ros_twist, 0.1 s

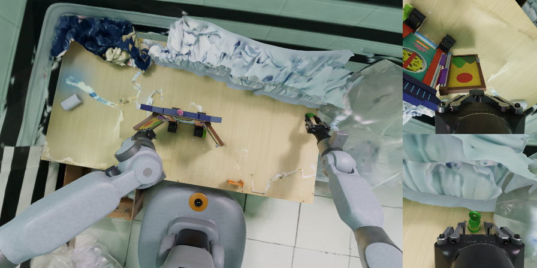R 693 -464 21, 70 7 -71, 10 -99 0, 36. L 497 244 259, 30 33 -89, -65 76 6, 0. Camera 473 15 987, 6 2 -100, 15 -99 -1

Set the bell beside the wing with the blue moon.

right_twist: {linear: {x: 0.006, y: 0.003, z: -0.007}, angular: {x: 0.00, y: 0.00, z: 0.00}}
right_gripper: {position: 0.031}
left_twist: {linear: {x: 0.000, y: 0.000, z: 0.000}, angular: {x: 0.00, y: 0.00, z: 0.00}}
left_gripper: {position: 0.000}
